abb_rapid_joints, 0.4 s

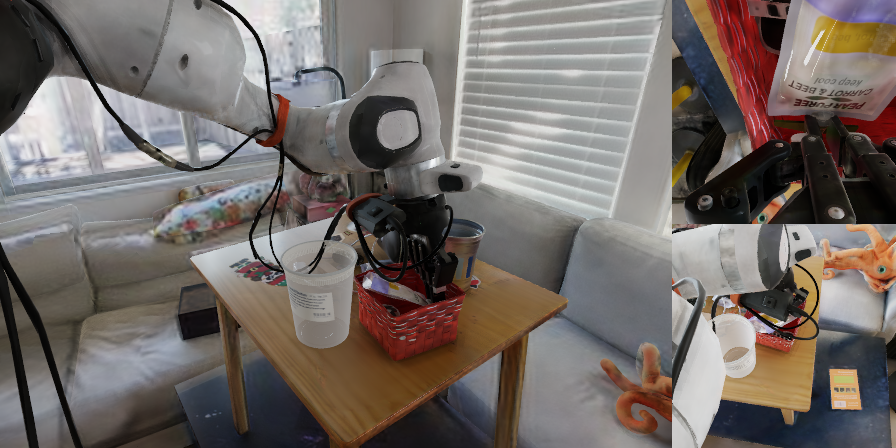R joints -11 13 -1 -103 -14 120 26, 622 -172 66, 4 -22 -98, 50 85 -17, 13. Camera 135 -460 419, 64 67 -38, 71 -70 -3
MoveAbsJ [-10.8,13.2,-0.6,-102.6,-14.4,120.1,26.5], vmax, fine, tool0;
g_MoveTo 13.0;

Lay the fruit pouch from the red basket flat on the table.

MoveAbsJ [-10.8,13.8,-0.2,-99.6,-13.2,117.7,24.7], vmax, fine, tool0;
g_MoveTo 0.4;
